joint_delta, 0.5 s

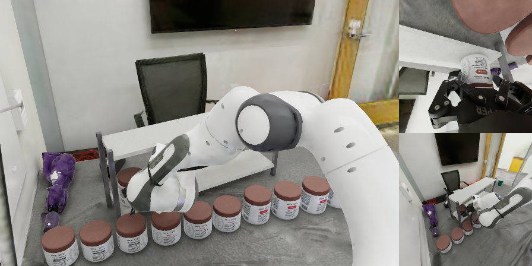R joints 15 49 17 -103 21 198 -33, 710 355 117, 62 35 -70, -49 87 0, 86. Camera -259 433 843, 84 -26 -48, -29 -96 0

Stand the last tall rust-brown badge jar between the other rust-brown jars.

R495444507436510507501460
